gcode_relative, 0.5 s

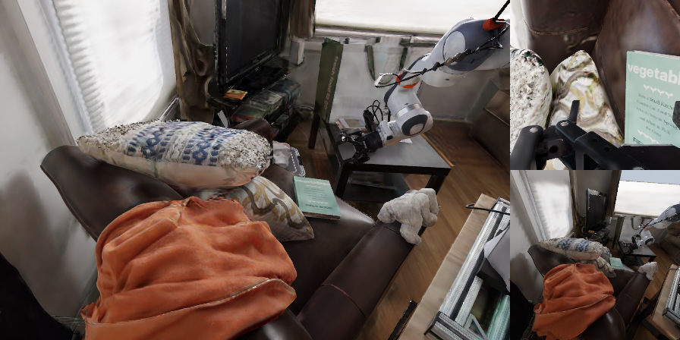R 596 -279 189, 61 65 -46, -40 -26 -88, 89. Camera 138 659 798, 57 -57 -59, -68 -73 4

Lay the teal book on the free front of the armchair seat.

G91 G1 X0.2 Y-0.1 Z-1.1 A0.3 B0.1 C-0.1 S88.8
